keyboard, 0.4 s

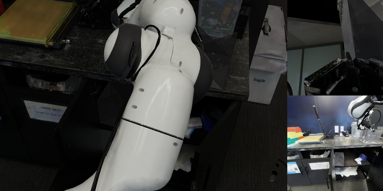R 203 699 900, 72 65 -24, 35 -5 93, 4. Camera 1228, 0 71 71, 100 0 0

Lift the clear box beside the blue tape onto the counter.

> f1 z12
